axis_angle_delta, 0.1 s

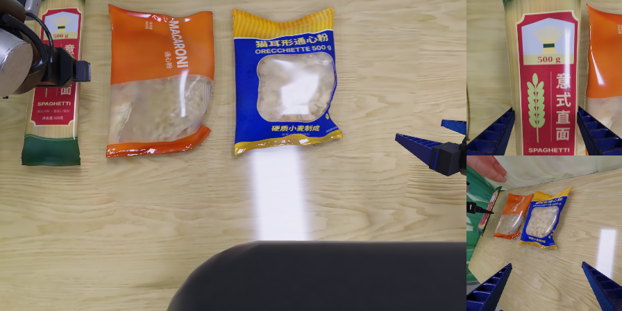R 317 -237 189, 48 60 -64, 32 -80 -51, 102. L 439 301 71, 27 -3 -96, 0 -100 3, 80. Camera 142 22 870, 20 0 -98, -1 -100 0

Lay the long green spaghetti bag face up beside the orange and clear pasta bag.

right position: 0.0 -0.3 0.1; rotation: -0.67 -0.74 0.03 1.0; gripper: 10.3
left position: 0.2 0.6 -3.5; rotation: 1.00 -0.02 0.03 2.0; gripper: 4.0
